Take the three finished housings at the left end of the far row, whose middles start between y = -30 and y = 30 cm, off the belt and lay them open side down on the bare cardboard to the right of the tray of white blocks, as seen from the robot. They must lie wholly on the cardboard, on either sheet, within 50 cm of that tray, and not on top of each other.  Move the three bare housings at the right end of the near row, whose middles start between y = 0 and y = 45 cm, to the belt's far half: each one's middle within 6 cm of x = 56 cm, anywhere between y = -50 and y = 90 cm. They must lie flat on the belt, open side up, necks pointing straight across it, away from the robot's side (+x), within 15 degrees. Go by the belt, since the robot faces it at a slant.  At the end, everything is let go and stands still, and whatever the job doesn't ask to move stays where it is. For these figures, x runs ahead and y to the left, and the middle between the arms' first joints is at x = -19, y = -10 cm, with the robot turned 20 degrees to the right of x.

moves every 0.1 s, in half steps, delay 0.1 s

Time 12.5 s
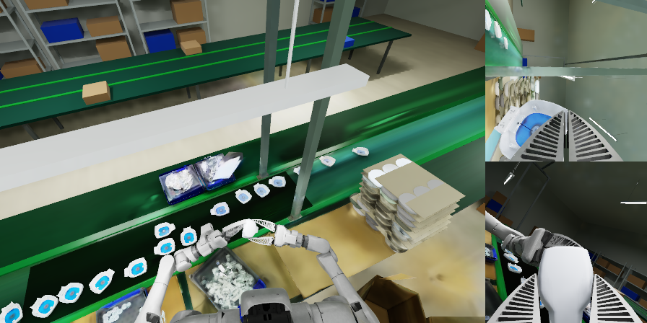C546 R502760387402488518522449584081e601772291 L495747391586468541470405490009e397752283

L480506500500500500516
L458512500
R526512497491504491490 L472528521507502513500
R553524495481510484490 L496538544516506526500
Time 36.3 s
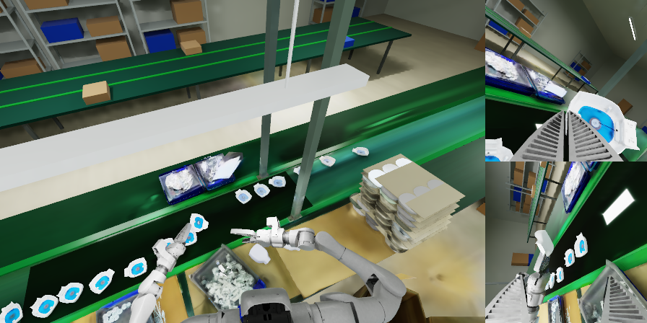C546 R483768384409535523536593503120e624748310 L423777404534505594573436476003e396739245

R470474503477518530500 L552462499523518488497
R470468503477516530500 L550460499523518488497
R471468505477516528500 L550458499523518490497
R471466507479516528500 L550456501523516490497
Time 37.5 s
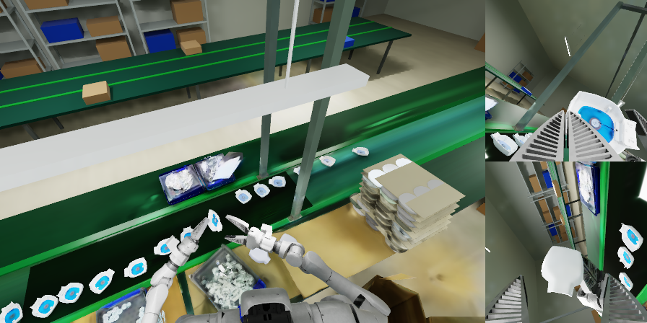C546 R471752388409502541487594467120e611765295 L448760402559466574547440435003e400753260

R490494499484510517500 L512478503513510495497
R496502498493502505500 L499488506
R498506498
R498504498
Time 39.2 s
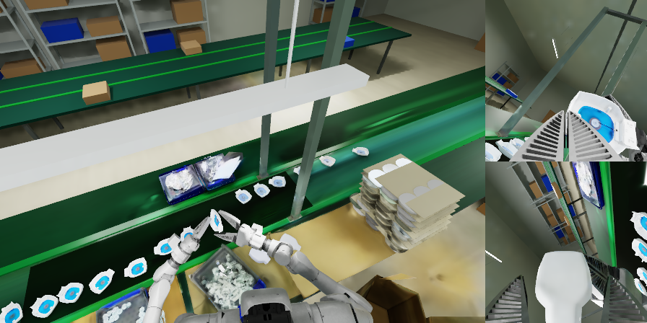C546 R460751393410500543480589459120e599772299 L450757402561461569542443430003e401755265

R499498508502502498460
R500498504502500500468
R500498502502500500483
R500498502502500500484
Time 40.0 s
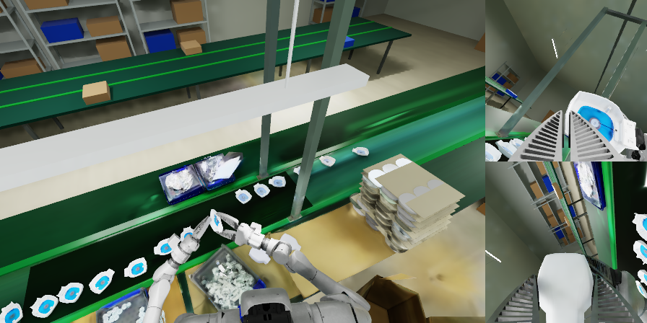C546 R459750394410500543481590460084e599772300 L450757402561460569542443430022e401755265

L464502476
R526510497507498493490 L475518488499500506500
R551522491513496485490 L498534502497502512500
R564532486516496479490e558470481 L501536508498502516500
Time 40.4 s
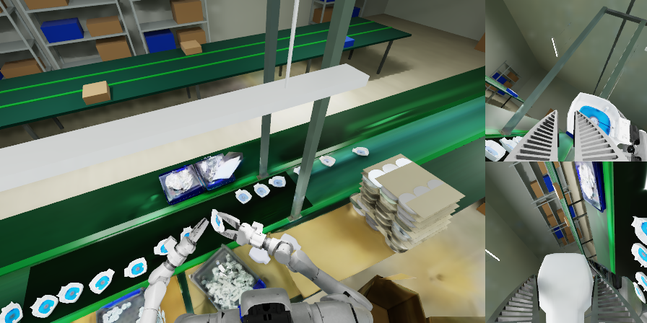C546 R464752393409502542486593465084e603770299 L446761400563464569544444430024e399753264

R562536482514496479490e556468477 L497534508498502516500
R560538478514494479490 L493534505498500516500
R560536478516494479490 L489532505500500518500
R560534478516496479490 L488534503498502518500
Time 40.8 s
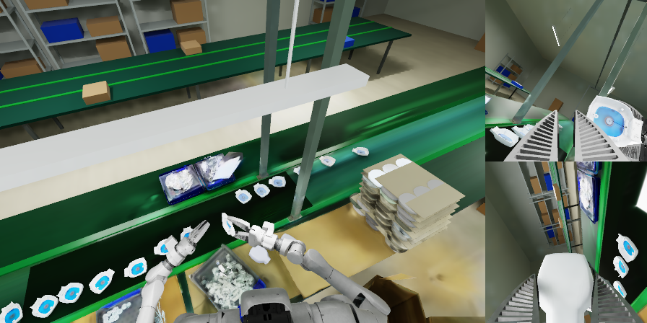C546 R477757391409510541500597476084e615762296 L446768401568472568550449430024e398751267

R561536476514496479490 L487532505498502516500
R561538476514494479490 L488534503498502516500
R561540474514494479490 L486532503500502516500
R561542474512494477490 L484532502500502516500
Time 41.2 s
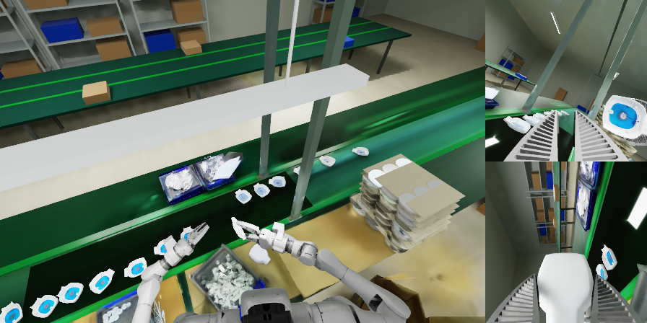C546 R490761388410517541514598489084e625751292 L443776401572482567554453430024e396749270

R561544472512494477490e528460460 L482530502498502518500
R559544470512494479490e513480449 L482530500498502518500e485478515
R559548468510496481490 L482532500498502516500
R559544468510496481490 L480530500498502516500
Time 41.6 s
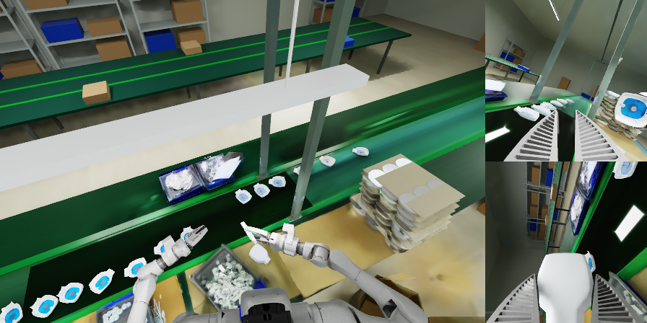C546 R502767385412526541529596502084e631743285 L440783401575491566558459430024e394746272

R559546468510496481490 L480528500500502518500
R559544470510496481490e495504445 L480530500500502518500
R559540472510496483490e491506445 L478530498498502516500
R561536474512496483490 L478528498498502516500
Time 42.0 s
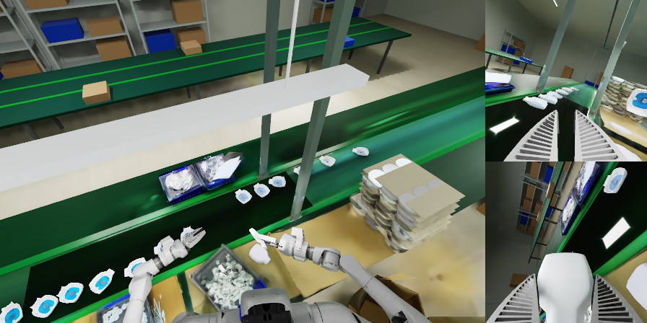C546 R515774381415534541542590514084e631742275 L436789400576501565561465429024e392744274

R561536474512496481490 L478528498498502516500
R561536474512498481490 L478528498498502516500
R559534473512496483490 L478528498500502518500e489478515
R557532473512496483490 L476526496500502518500e489476515
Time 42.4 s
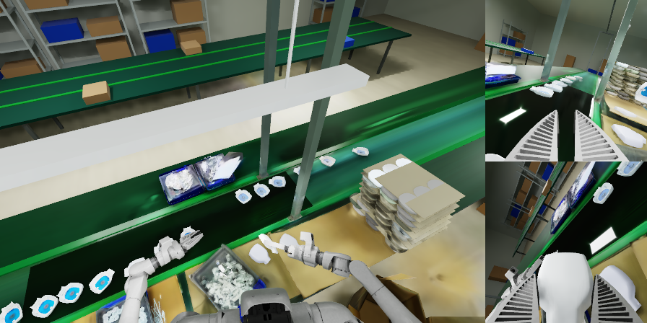C546 R527780377419540543554581525084e629742266 L433797399577511563563471428024e391741276

R559532475514498481490 L470522501500500516500
R557532473514496483490 L474524500498502516500
R557532473512496483490 L476522498498502518500
R559534475512498481490 L478516498498502518500
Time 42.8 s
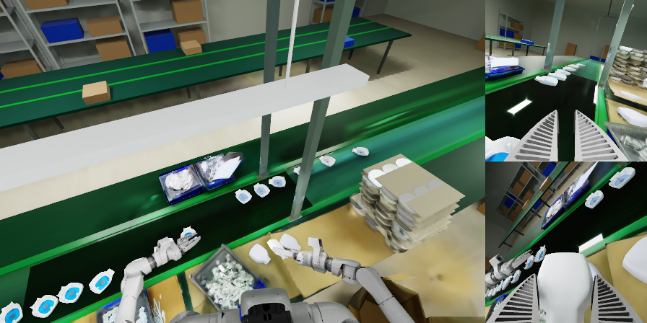C546 R540786373424546546563569535084e627741257 L428801399576521562565478428024e389737278

R559534473514496481490 L482516498498502516500
R559532473514496483490 L486514499498502516500
R558530477514498483490 L488512499500502518500
R556532479514498483490 L490510497498502518500
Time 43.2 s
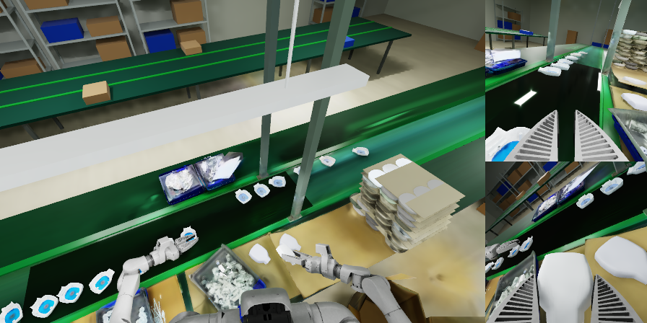C546 R552793369430551549571555545084e624738247 L425804398574531560566485427024e387733278

R556532479516498483490 L490510495498502516500e490466501
R558534479516498481490 L490512495498502516500
R558536479514498481490 L492506499498502516500
R552536479514498483490 L494504497498502518500
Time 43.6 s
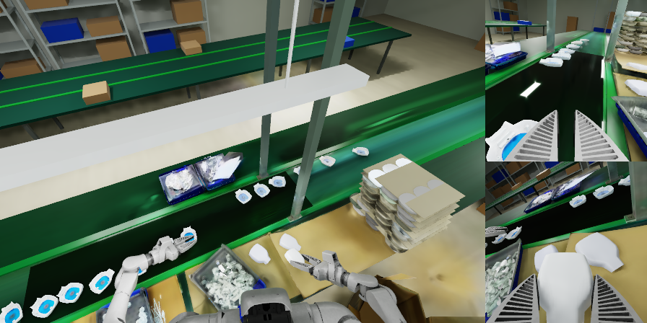C546 R563800366436554554576538553084e620735239 L423806398570540559567491426024e385727278

R546536480514498483490 L492508495498502518500
R527520487507500491490 L497510494497502510500e501502490
R519516490507500491490 L494510495497502510500e501508488
R523520490514498483490 L499512494497502512500
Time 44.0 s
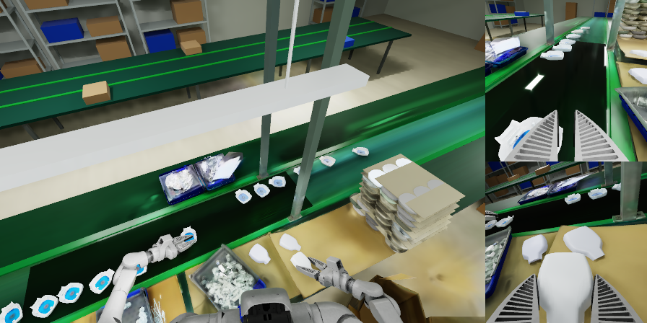C546 R570805363440556557578526556084e617732233 L422807397567547557566497425024e384723277

R521518490516496481490 L496510496497502514500
R517514492516496483490 L494510495496502516500
R509516495509500491490 L492510495498502518500e499498486
R506520497 L493512493498504518500e502506482
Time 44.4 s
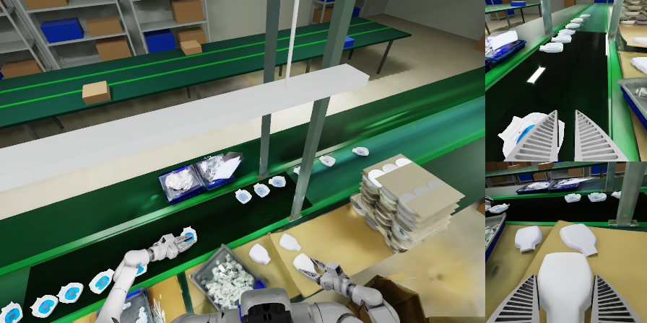C546 R573808362445556562579511560084e614731230 L420808398561556556565505424024e384720276

R504520498 L499516490497502512500
R504514502 L499508494497502510500
R502512502 L496508496497500510500
R502508502 L498504500499500506500e503518488
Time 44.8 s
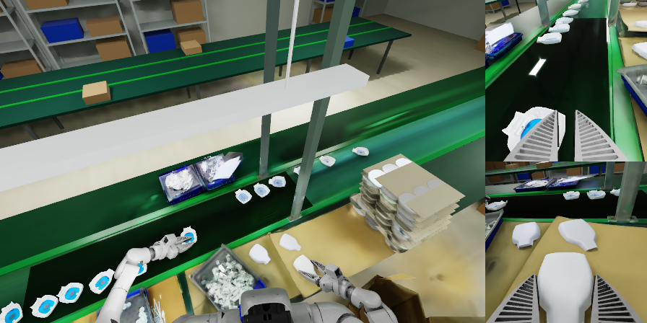C546 R573811362445556562579511560084e614732230 L419810397557561554564508423024e384720273

R504506502 L498506496499502506500e503524486
R502510502 L502502500500500504500
R502512500 L500502500499500508500
R502510502 L496506498499500508500
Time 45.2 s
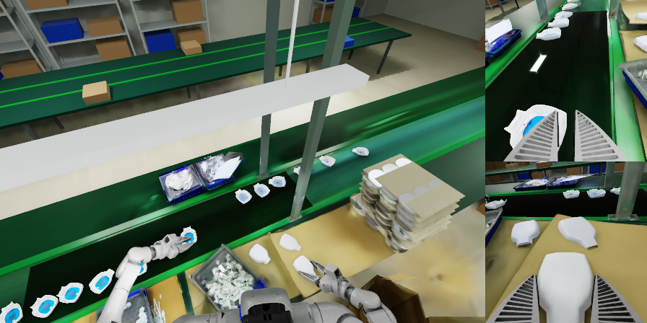C546 R573813362445556562579511560084e613733230 L419810396555565554563511423024e384722272

R502506502e494510501 L498504498e502512496
Le502514496
L504498502
hold
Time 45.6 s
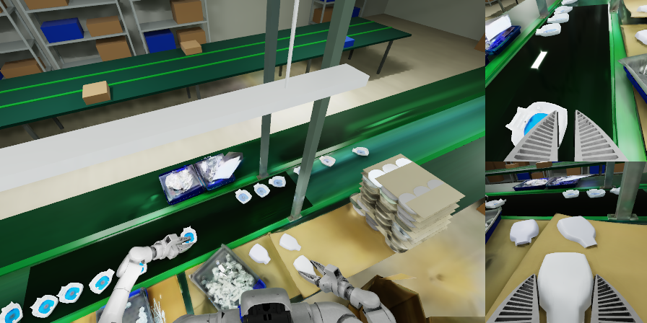C546 R573813362446556562579511560084e613734230 L418811396553566553562512423024e384722271

hold
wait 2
R500500498498500500538 L506512505
R500498498500500500538 L509526511498502500500
R502494500500500500526 L502526516
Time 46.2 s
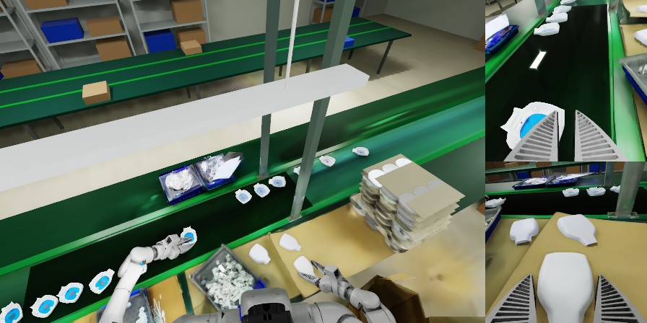C546 R573814362446557562579511560116e613734230 L420815395554567551562510422024e385724272

R502494500 L500516522e507530511
R502496500 L502516516e508530505
L505514513
L501512508
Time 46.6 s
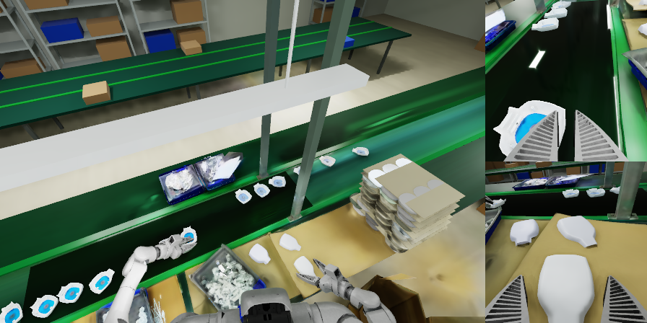C546 R573813362446557562579511560119e613733230 L421819398554566552562511422024e386728275

L499508506
L500504504502500500476
L498500504502500500476
L498502502500498500494
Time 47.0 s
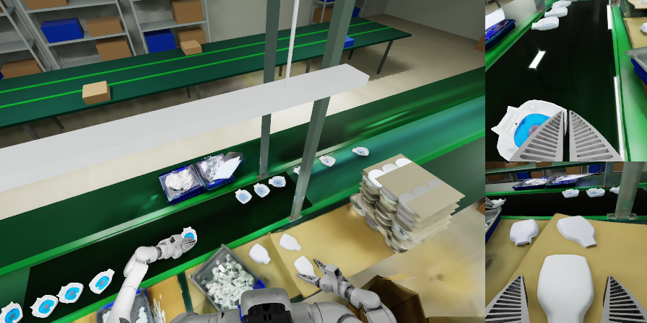C546 R574813362446557562580511560119e613733230 L421820399554566552562511422003e386730276

hold
hold
hold
R505476494 L498486500
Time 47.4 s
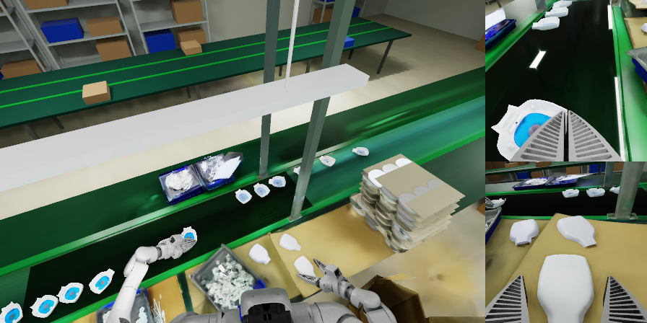C546 R574813362446557562579511560119e613732229 L421820399554566552562511422003e386729275

R509450489 L498474500
R512424479 L500450498
R517406473 L500434496
R508446479 L505462492
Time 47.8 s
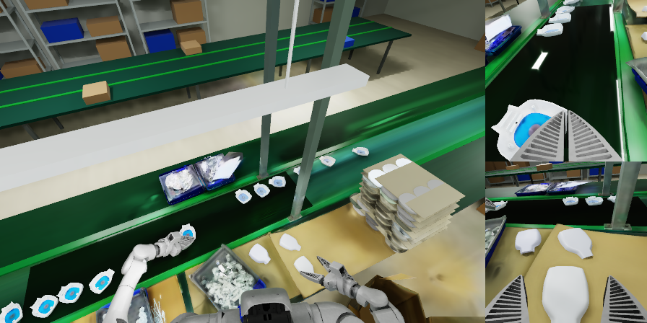C546 R576797360445556562579510560119e613727227 L420809401553565554563512423003e385726274

R501492488 L507498491
R500502496 L505504494
L502500496
hold
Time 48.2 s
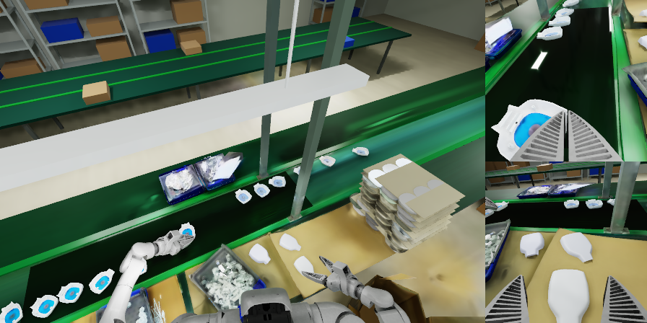C546 R577795358446557562579511560119e613724225 L421809399554566553562511423003e385724275

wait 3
L488498525500498500497
L473496550500494500497
L461488571502490500498
L461490573504490500497
L461498571504490500497e510532547
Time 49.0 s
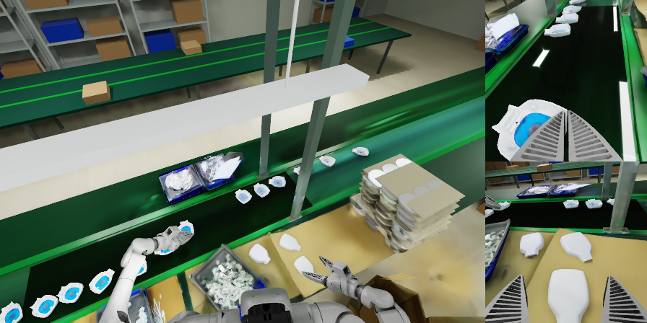C546 R577795358446557562579511560119e612724225 L415811409551567554566510425003e385726281

L463504569502490498497
L475510556502490498497
L479508546504492500497
L488518525
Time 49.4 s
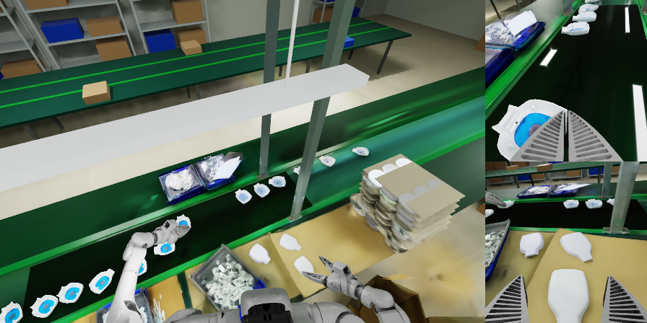C546 R577795358446557562579511560120e612724225 L410814418548566557570510430003e387731288

L495518514
L497518508
L500518504
L500514504
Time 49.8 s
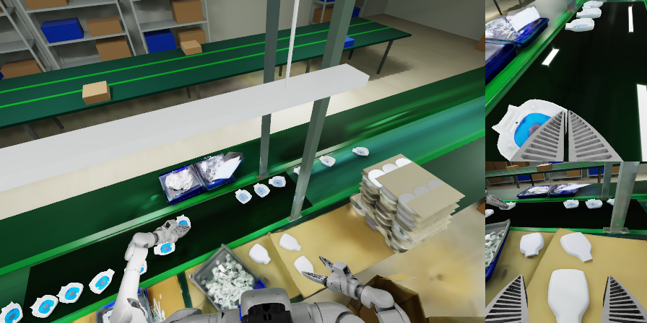C546 R577795358446557562579511560120e612724225 L409817420548566558571510430003e388733291

L498512504
L498508504500498500523
L498504504500498500523
L496488500500500500516
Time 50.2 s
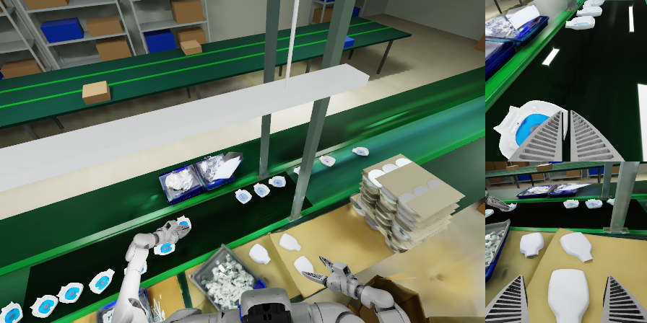C546 R577795358446557562579511560120e612724225 L409819420548566558571510430023e388733290

L494470495
L493446489
L492436483
L493466487
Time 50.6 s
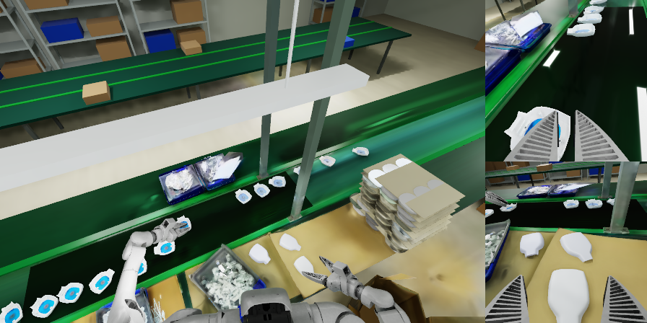C546 R577795358446557562579511560120e612724225 L408808419548565559571510431024e387730288

L499498492
L500504496
hold
hold
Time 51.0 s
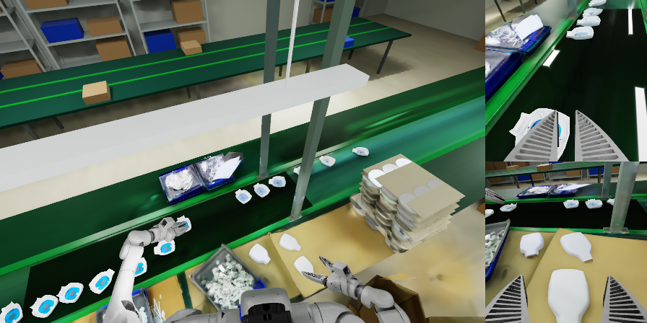C546 R577795358446557562579511560120e612724225 L408807418548566558571510430024e386728284

hold
L480498480500486500500
L460496460500472500500
L456522436496470502500
L459534428492470501500
L459534430492470499500
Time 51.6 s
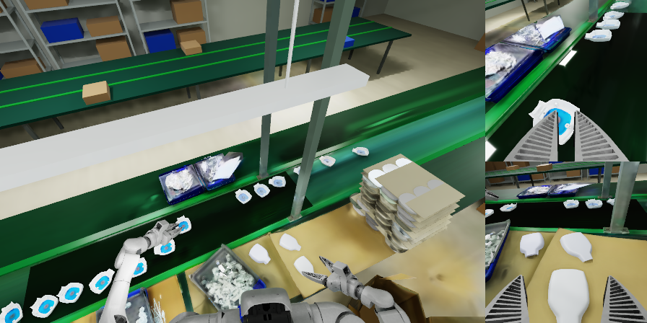C546 R577795358446557562579511560120e612724225 L397803411534564569584512448024e385726271

L460532432494470499500
L458526436496468500500
L458524438496468498500
L458522438496468498500
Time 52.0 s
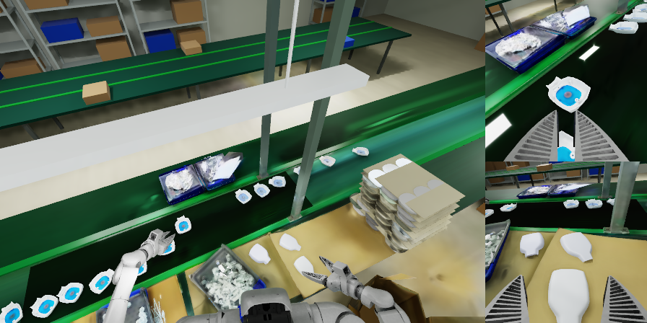C546 R577795358446557562579511560120e612724225 L387805400517565574594511468024e388729256

L455516441498468500500
L455516443498468500500
L453516445498466498500
L453512445500466498500
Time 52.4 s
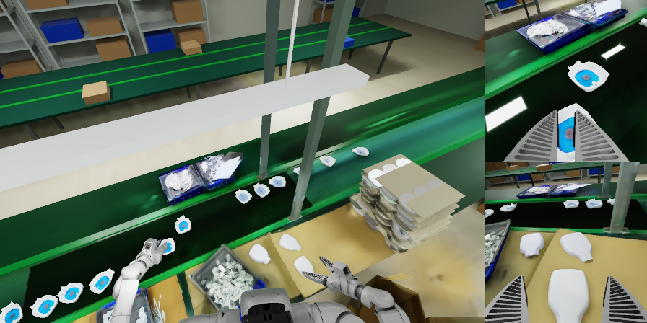C546 R577795358446557562579511560120e612724225 L377807389500566575599511490024e394735245

L453510447500468500500
L456512452500468500500
L458510456500468500500
L476504476500480498500
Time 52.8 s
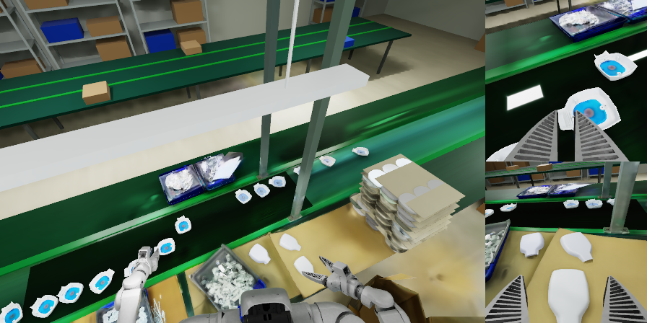C546 R577795358446557562579511560120e612724225 L368809379483566573598512513024e401742238

L483502484500480498500
L476500482502472500500
L481502484502468500500
L487502489502466500500
